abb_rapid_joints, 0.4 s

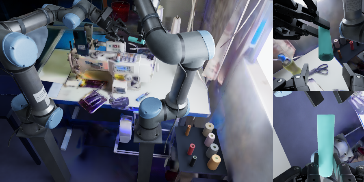R joints -73 -84 -82 -137 115 -50, 281 -266 610, -59 26 -76, 64 -43 -64, 23. L joints -111 -88 -101 -74 29 104, 325 -183 594, -26 -84 -48, -83 45 -34, 55. Camera -722 -267 1242, 70 1 -71, 4 -100 2
T_ROB_R: MoveAbsJ [-73.3,-83.6,-82.2,-137.0,115.2,-49.7], vmax, fine, tool0;
T_ROB_R: g_MoveTo 23.4;
T_ROB_L: MoveAbsJ [-110.5,-87.6,-101.2,-74.2,29.0,104.0], vmax, fine, tool0;
T_ROB_L: g_MoveTo 55.0;

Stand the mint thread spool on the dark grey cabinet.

T_ROB_R: g_MoveTo 0.0;
T_ROB_L: MoveAbsJ [-116.1,-89.2,-102.2,-61.4,29.6,92.4], vmax, fine, tool0;
T_ROB_L: g_MoveTo 54.3;
